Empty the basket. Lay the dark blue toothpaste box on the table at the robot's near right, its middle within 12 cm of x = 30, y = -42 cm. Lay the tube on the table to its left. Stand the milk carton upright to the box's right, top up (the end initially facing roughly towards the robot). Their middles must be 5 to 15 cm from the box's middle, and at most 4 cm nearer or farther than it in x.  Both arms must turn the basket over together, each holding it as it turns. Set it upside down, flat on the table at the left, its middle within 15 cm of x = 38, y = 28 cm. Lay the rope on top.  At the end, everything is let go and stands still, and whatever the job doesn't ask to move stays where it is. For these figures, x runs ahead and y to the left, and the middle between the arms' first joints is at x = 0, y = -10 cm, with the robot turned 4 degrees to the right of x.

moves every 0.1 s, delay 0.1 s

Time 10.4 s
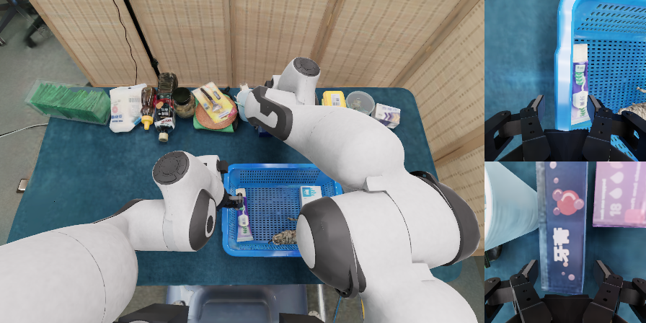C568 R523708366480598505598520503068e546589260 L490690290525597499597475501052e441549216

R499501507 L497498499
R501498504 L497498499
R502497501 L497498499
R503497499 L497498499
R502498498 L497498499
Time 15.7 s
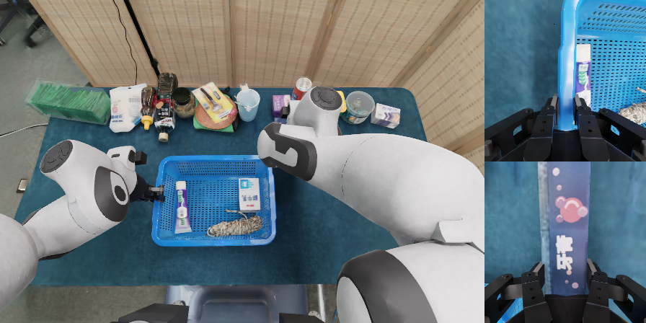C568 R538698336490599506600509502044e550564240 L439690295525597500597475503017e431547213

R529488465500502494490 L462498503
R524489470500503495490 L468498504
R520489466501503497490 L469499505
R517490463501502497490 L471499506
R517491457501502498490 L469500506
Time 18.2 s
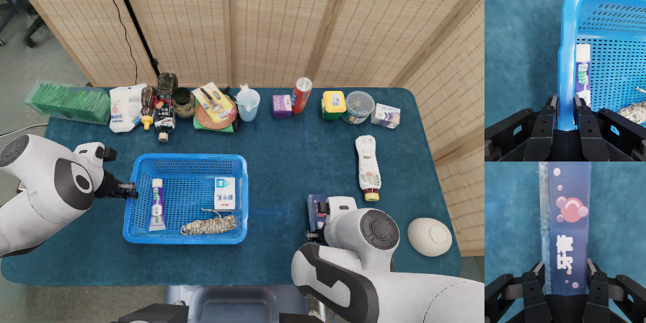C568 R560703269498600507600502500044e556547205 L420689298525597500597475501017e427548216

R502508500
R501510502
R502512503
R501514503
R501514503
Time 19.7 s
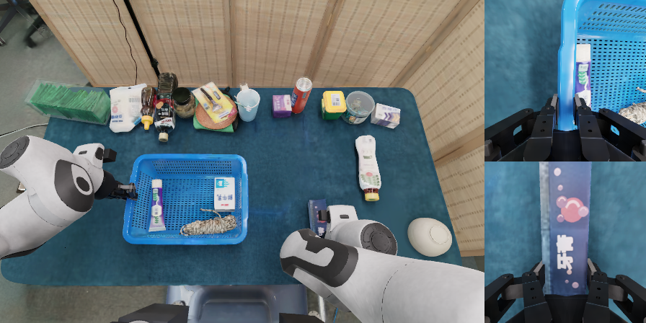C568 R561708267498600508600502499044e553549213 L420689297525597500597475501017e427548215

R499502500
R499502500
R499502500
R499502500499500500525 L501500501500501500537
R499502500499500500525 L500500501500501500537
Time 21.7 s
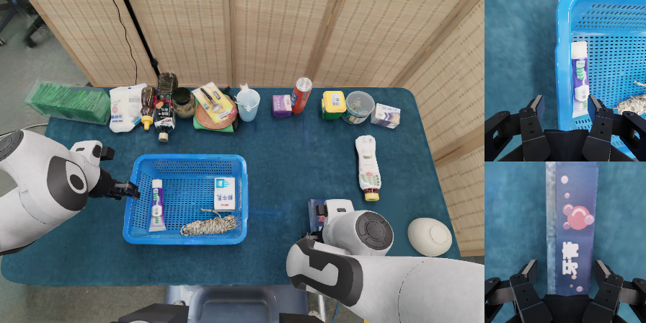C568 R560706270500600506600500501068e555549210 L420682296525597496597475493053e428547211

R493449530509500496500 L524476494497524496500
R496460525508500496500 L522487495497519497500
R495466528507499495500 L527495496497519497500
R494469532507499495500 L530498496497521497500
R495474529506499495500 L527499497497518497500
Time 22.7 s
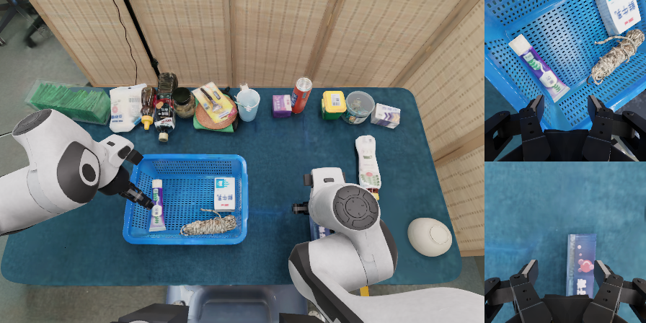C568 R552685289508597521600491503068e553546194 L435677290524595481581469451053e431546207

R500481519504500496500 L536507497495526496500
R502486513503500497500 L539508497494528496500
R504490507 L540508497494528496500
R505493504 L540509497494528496500
R505493503 L540509497494528495500
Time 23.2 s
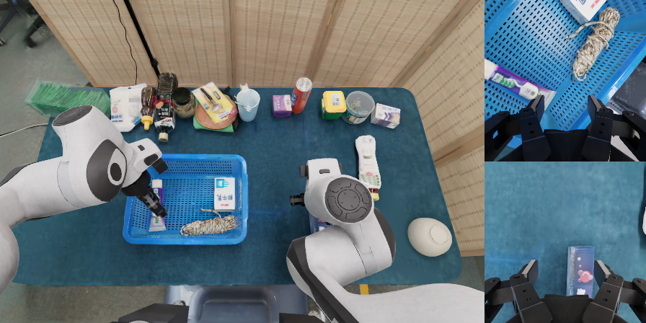C568 R551681293511596524599488503068e553546194 L446678287519594471561465429053e432547210

R504493503 L540508496494529495500
R503493503 L540508496494529496500
R502495502 L540508496494529496500
R501497501 L539508497494527496500
L536507497494524496500
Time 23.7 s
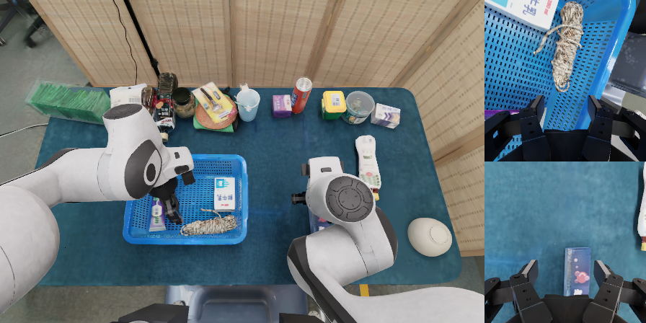C568 R552679294512596525599487503068e552546193 L459681283510592461528460413053e435548215

L530507498494520497500
L522510499495515497500
L516512500496510498500
L512513500496507498500
L511513501497505499500
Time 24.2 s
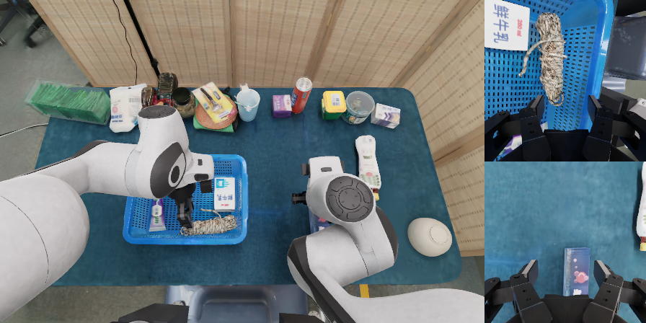C568 R552679294512596525599487503068e552546192 L465683281504590457512457411053e436549219

L512513502498504499500
L513514503498504499500
L513514503498504499500
L512512504498504499500
L511510505499503499500
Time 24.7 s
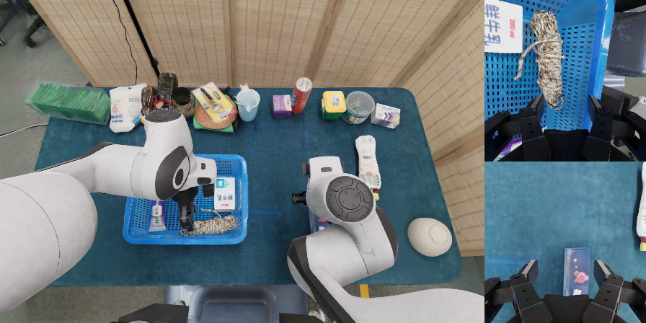C568 R552679294512596525599487503068e552546192 L466686279503589455509455411053e436550222

L511507505
L510505505
L510505505
L510505505
L509505505
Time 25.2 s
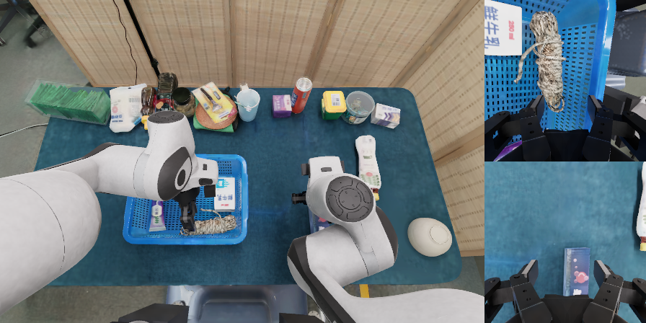C568 R552679294512596525599487503068e552546192 L467687280503589455508455411053e436550223

L506504504
L503503502
hold
hold
L498498500
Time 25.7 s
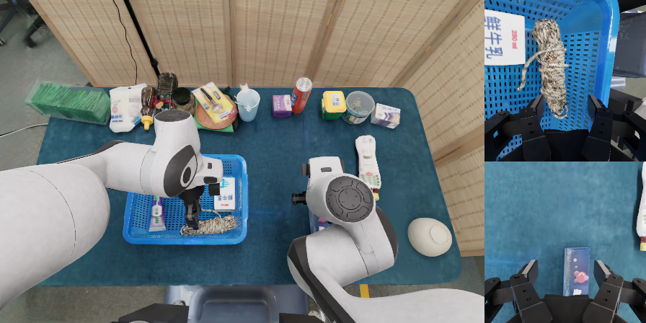C568 R552679294512596525599487503068e552546192 L469689281503589454506454411053e437551226

L498497500
L498498499
L498498499
L498498499
L498498499
L498498499
L498498499
L498498499
L498498499
L498498499
L498498499
L498498498
L499499498
L499500497
L499500497
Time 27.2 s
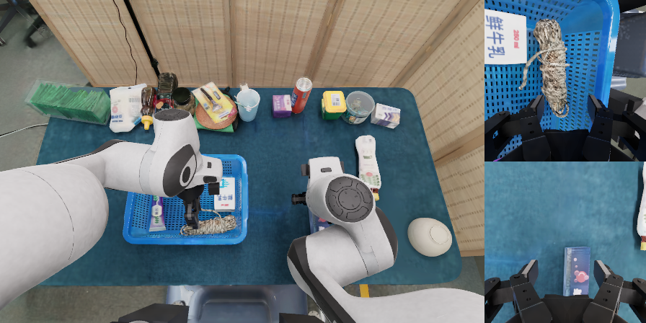C568 R552679294512596525599487503068e552546192 L469688281503589455506455411053e437551226

hold
hold
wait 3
L500514498499498499500
L499526495
L500528495499497499500
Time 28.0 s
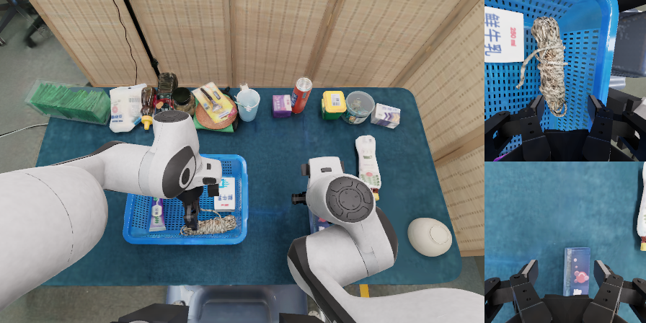C568 R552679294512596525599487503068e552546192 L468689280503589455507454411053e437551226

L501533496499497499500
L504534498
L505533499
L505528500
L505526500
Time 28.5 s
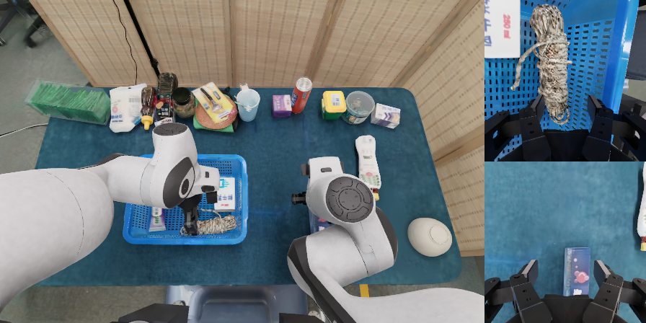C568 R552679294512596525599487503068e552546192 L467696278504589455509455411053e437552229

L505524499
L505525497
L504525496
L504526496
L504526495
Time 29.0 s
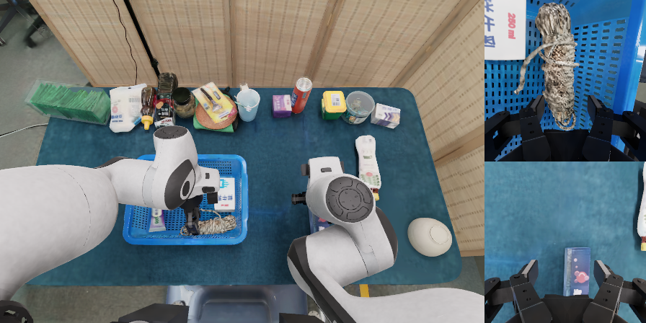C568 R552679294512596525599487503068e552546192 L467700278505590456509456411053e437554232

L504525494
L504522495
L503519495
L503517496
L503515497
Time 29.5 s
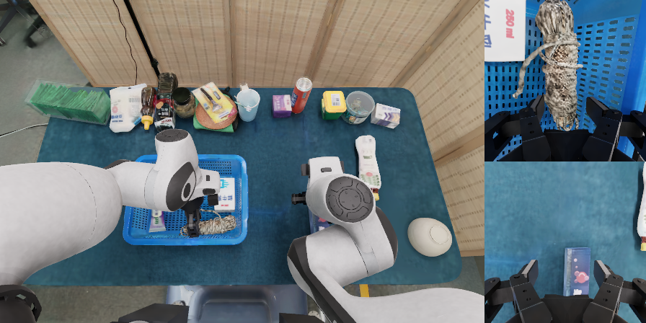C568 R552679294512596525599487503068e552546192 L468702278505589455510455411053e437555234

L503515498
L503514497
L503511497
L503508497
L503506498
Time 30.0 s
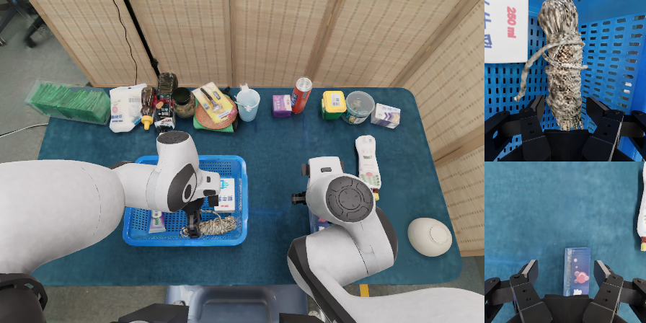C568 R552679294512596525599487503068e552546192 L468705277505589455509455411053e437556236

L503505499
L503504499
L502503500
L502502500
L502501501
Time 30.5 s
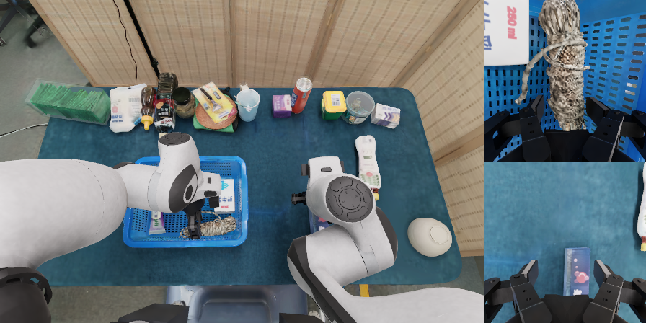C568 R552679294512596525599487503068e552546192 L468706277505589454509454412053e437556237

hold
hold
hold
hold
L501499501500499500465
L501499501500499500465
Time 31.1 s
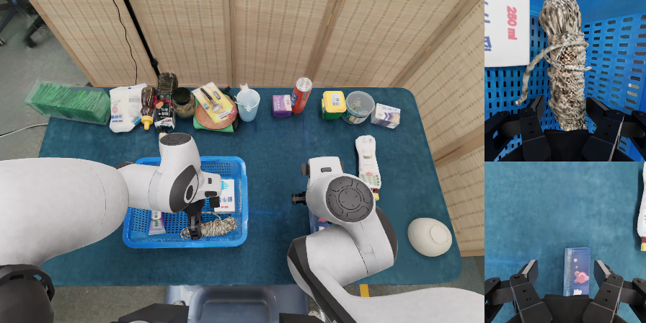C568 R552679294512596525599487503068e552546192 L468706277505589454509454412052e437557238

L501499501500500500467
L501498503501500500482
L501499502501500500484
L501499501501500500485
L501499501501500500485
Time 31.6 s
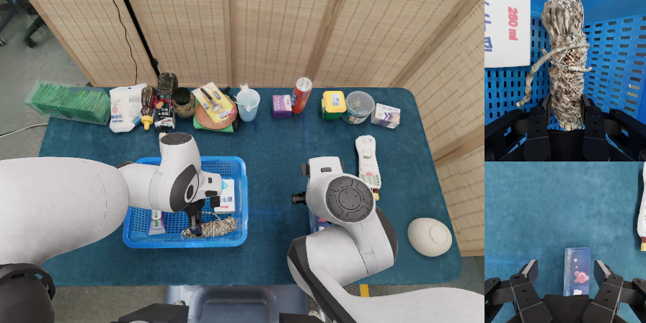C568 R551679294512596525599487503068e552546193 L468706277504588454510453412034e437557237

L501499501501500500485
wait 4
R490499502 L498484503
R479499503 L496470505
R479499503 L496469505
R474500502500501499512 L489457503
R473500502500502499512 L481448501
R470500503500502498510 L475441498
R476500502 L477447498
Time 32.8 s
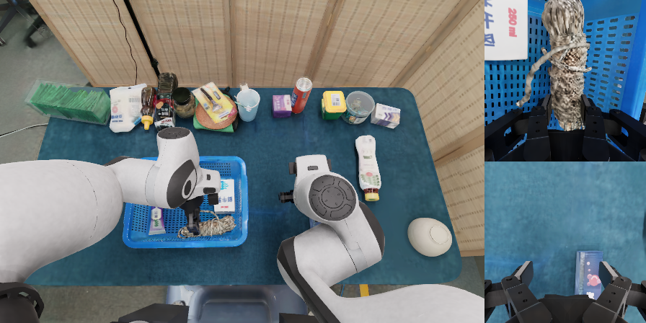C568 R543679295511596526599487504080e551546193 L466700277503588453510452413033e437554233

R475499503501501498500 L474447494502500498490
R473499504 L472448490502500497490
R469499504 L469447488501500497490
R474500503501501498500 L474455489502500497490
R473500503501501497500 L470457488502500497490
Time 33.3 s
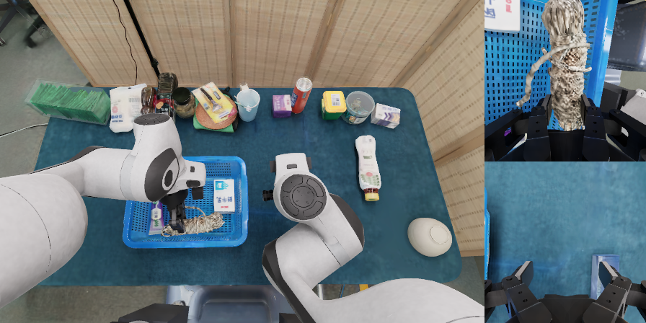C568 R533678297512595528599486504080e549546195 L458686277503588452512452413033e435549221

R472500503502501497500 L467459486502500497490
R469500504502501497500 L461458484502500497490
R475500503502502497500 L466464486502500498490
R474500504502502497500 L462469484503501498490
R473501505502501497500 L459474482503501498490
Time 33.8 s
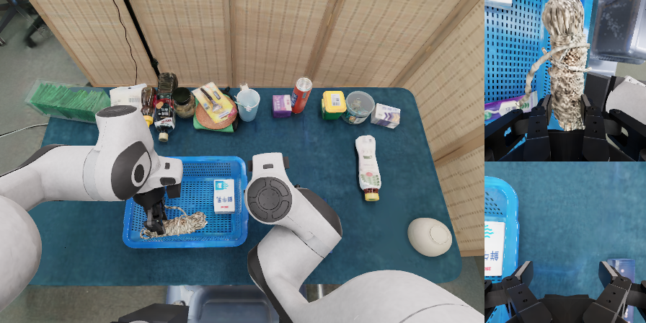C568 R522678298514594530599484505080e547546198 L447676274505588452513452413033e433547210

R469501505502501497500 L454476480502502498490
R475501504502501497500 L461479482502501498490
R474503504502501497500 L460481482502501498490
R473504505503501496500 L459484482502501498490
R469506505504501496500 L455485480502502498490
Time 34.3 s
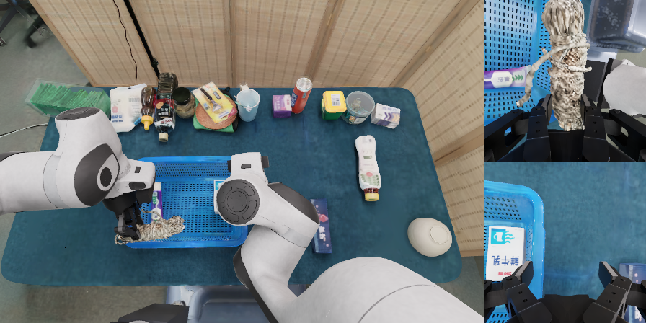C568 R511678300516593533598481505080e546547202 L433673270505588453513452413033e432546204

R474505504503501497500 L463486482502501498490
R473507504503501497500 L462486482502501498490
R473508505504501496500 L460486481502501498490
R470509506505501496500 L456486480503501498490
R474508505504501497500 L464486482503501498490
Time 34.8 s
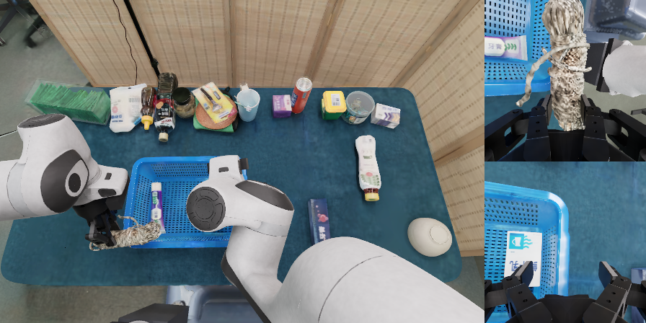C568 R501680301519591537597477505080e545549209 L418673267505588452514452413033e430546201

R475510505503501497500 L463488482503501498490
R477512506504501497500 L462490482503502498490
R476513507505501496500 L458493481503502498490
R480511505504501497500 L466493484503501498490
R484513504503501498500 L466499485503501498490
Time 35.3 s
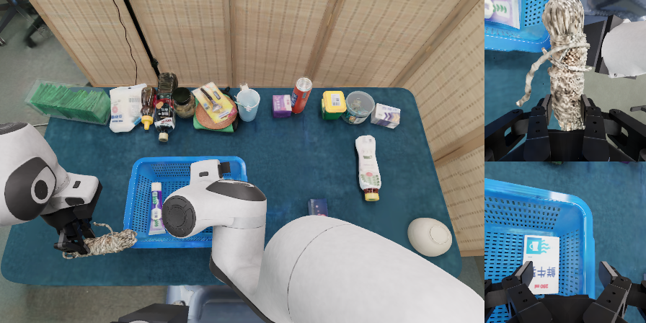C568 R492685302523589540596473504080e542552218 L401673261505587452514451414033e428546200

R488514505503501499500 L465504486503501498490
R491515505503501499500 L460510485503501498490
R494512504503501499500 L467509488503501498490
R496507504 L467515488502501497490
R498501504 L467519489501501497490
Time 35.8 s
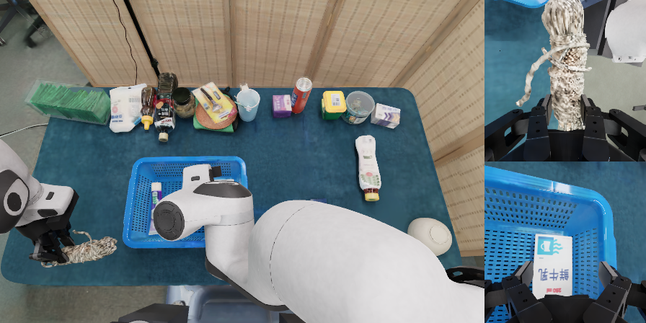C568 R488690302523588541596473505080e541555224 L390676257505588453515453413033e426546201

R499497504503501499500 L464523489
R500496504503501499500 L470519491
R500496503503501499500 L469521492
R500496502 L467521493
R500497501 L462524493
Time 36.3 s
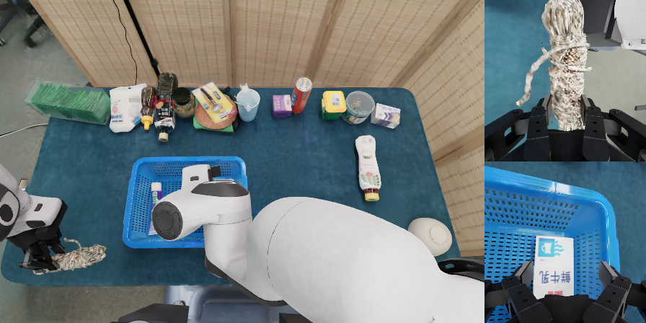C568 R488691303524588542596472504080e541556225 L379685253506588453515453413033e421547208

L467518495
L467521494
L468521495
L469521496502501499490
L476514498
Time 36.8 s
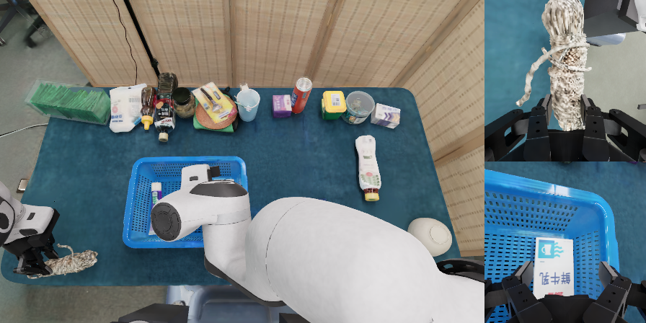C568 R488690303524587542596472503080e540556225 L369695250506588453515453413033e415550217

L481514499
L486512501
L488512501
L489507501
L490506501
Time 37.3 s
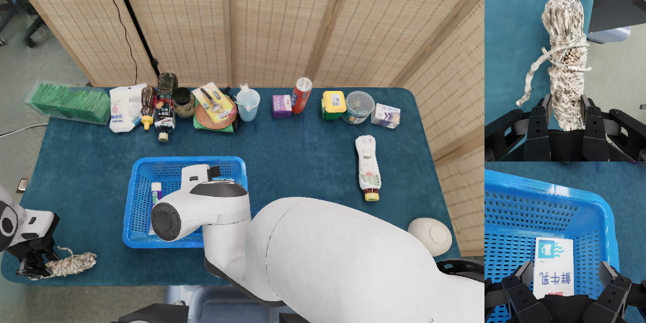C568 R488690303524587542596472503080e540556225 L365702249506588453515453413033e410553224

L491504501
L491504502
L492504502
L492504502
L492505502
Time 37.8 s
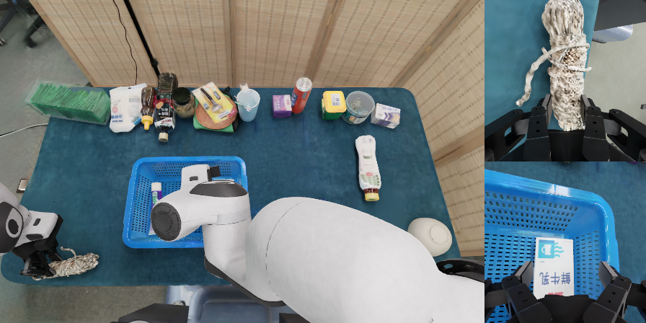C568 R488690303524587543596472503080e540556225 L365706249506588453514453413033e409554227

L492502502
L492500502
L492499502
L492499502
L493500502
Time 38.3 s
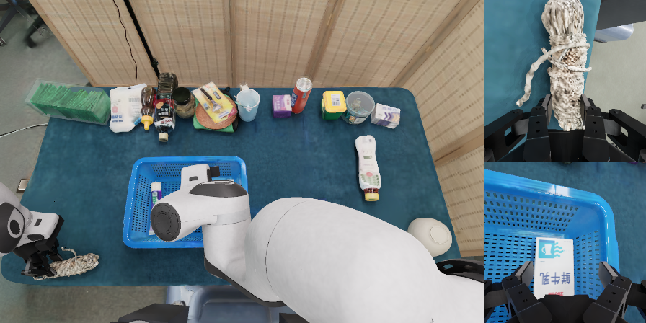C568 R488690303524587543596472503080e540556225 L365707249506588453514453413033e408555228

L495500502
L499500502
L502500503
L503500503
L503500502
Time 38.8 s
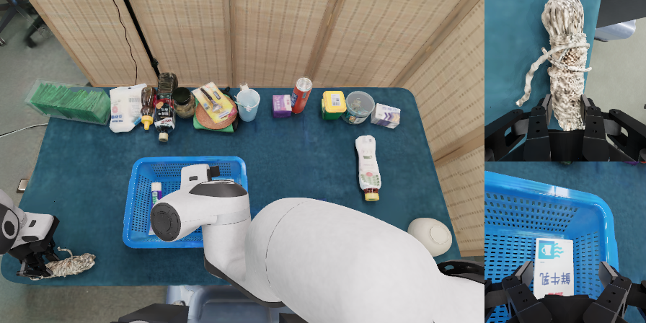C568 R488690303524587543596472503080e540556225 L362707249506589455513454412033e407555228

L503500502
L503500501
L502500500
L502500500
L502500500
L502500500
L502500500
L502500500
L502500500
L502500500
L502500500
hold
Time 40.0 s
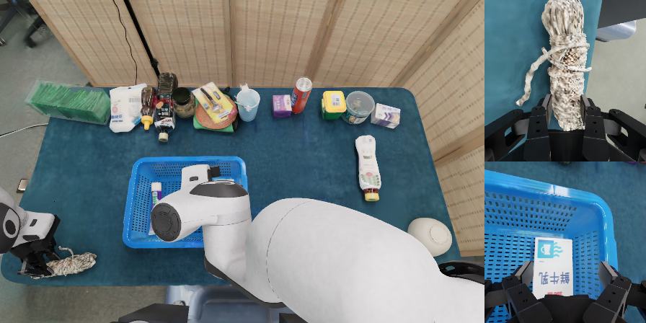C568 R488690303525587543596471503080e540556225 L363707250506589455513454412033e407555228

hold
hold
L501499499499500500525
L501499499499500500525
L501499499499500500525
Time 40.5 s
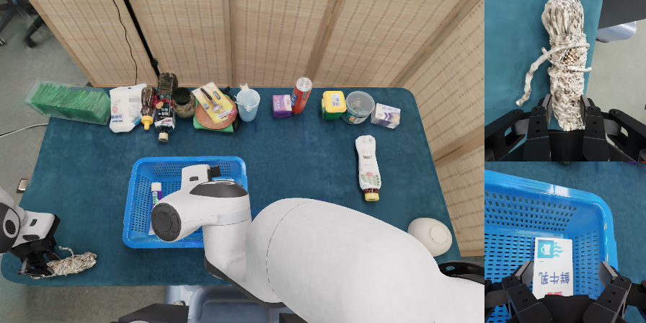C568 R488690303525587543596471503080e540556225 L363707250507589455514454412038e407555228

L501499499499500500514
hold
L500498500
L499498500
L499498500
L499498500
L499498501
L499498501
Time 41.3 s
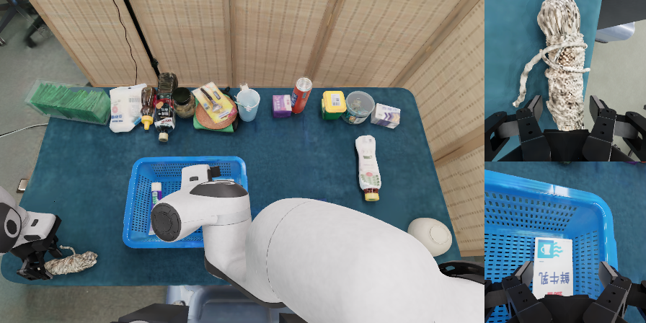C568 R488690303525587543596471503080e540556225 L363708249507589454513454412058e407555228

R499511499 L498488501
R498521498 L498479500
R497530498 L499467500
R495536499 L499459500
R494538500 L500457499
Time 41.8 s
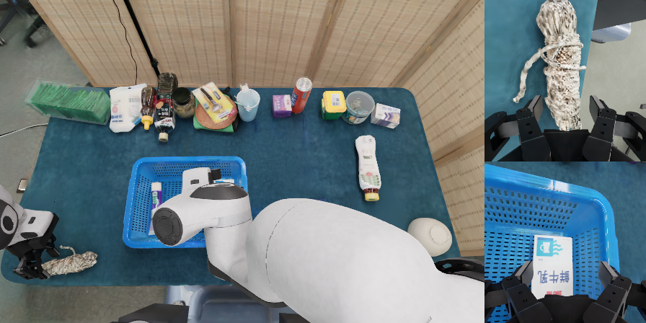C568 R489692302525586544596471503080e540556226 L363704250508588452514452413058e408554226

R495539501 L500460498
R496537504 L501467497
R497535505 L501474496
R497530506 L501482495
R498529506 L501489494
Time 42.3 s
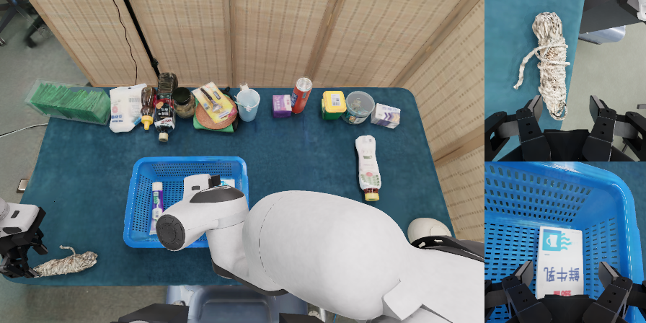C568 R488699301524587544596472504080e539559231 L363692251507588453515453413058e413550218

R498528506 L501493494
R499528506 L501496494
R499529505 L501496494
R499529505 L501496494
R500529505 L501496494
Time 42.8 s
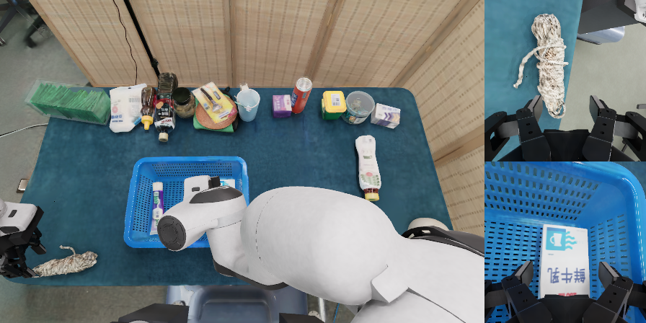C568 R487702301524587544596472504080e538561233 L363690251507588453515453413058e414550217

R500529505 L501496494
R501529505 L501496495
R501529505 L500497497
R501529505 L499499498
R501529505
